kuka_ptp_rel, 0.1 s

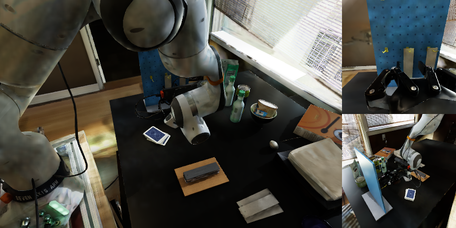R joints -20 47 19 -122 93 105 13, 528 252 151, 23 97 0, 97 -23 0, 55. Camera 160 -400 626, 37 66 -65, 86 -51 -2

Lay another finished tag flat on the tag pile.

PTP_REL {A1 0.24, A2 0.08, A3 0.22, A4 0.14, A5 0.31, A6 0.26, A7 -0.02}
